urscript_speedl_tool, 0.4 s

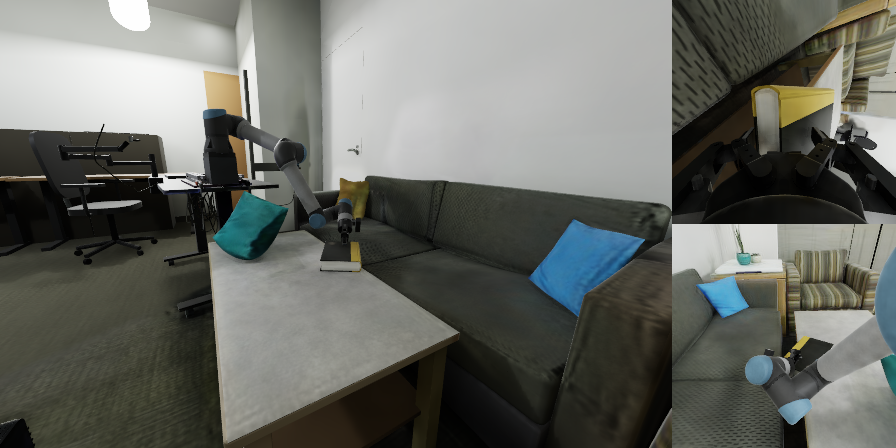R 40 398 1107, -4 62 -79, -3 -79 -62, 85. Camera 422, 0 24 97, 100 0 0

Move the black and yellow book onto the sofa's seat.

speedl(in_tool([-0.001, 0.003, 0.007, 0.00, 0.00, 0.00]), a=5)
rq_move(0)
